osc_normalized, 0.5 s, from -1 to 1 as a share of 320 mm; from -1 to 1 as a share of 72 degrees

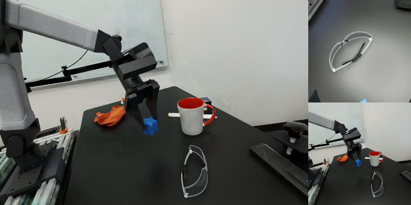R 369 -117 104, 16 -68 -72, -98 -17 -5, 38. Camera 277 -488 335, 27 87 -41, 92 -36 -16

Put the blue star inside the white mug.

[0.344, 0.061, 0.167, 0.078, 0.029, 0.466, 1.00]
